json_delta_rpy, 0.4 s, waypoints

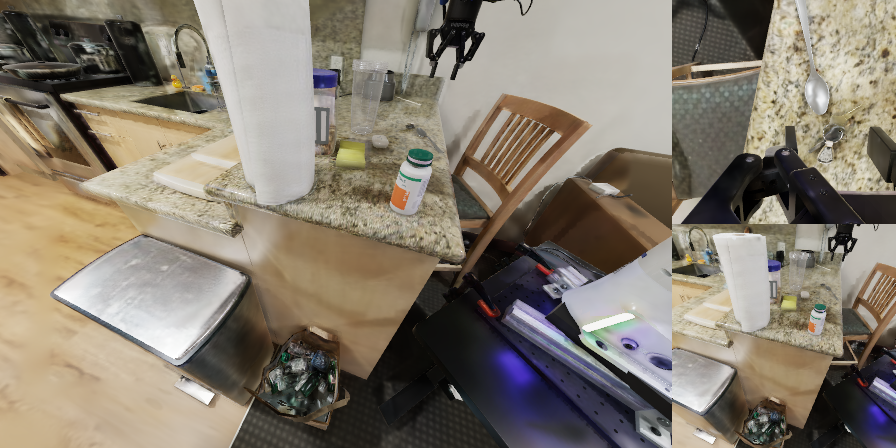R 603 -43 169, -4 3 -100, 54 84 0, 55. Camera 99 574 239, 64 -38 -67, -47 -88 6

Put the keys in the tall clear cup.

{"arm": {"position": {"x": 84.2, "y": -27.2, "z": -122.9}, "rotation": {"roll": -1.6, "pitch": -2.7, "yaw": -23.9}, "grip": 0.63}}
